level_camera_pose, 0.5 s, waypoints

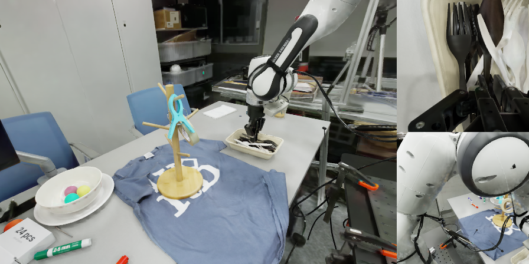R 232 425 763, 0 100 -1, -71 -1 -70, 16. Camera 470, -2 45 90, 100 4 0
R558606441500600499429499430016

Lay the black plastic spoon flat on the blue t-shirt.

R557607442500600500428500430016
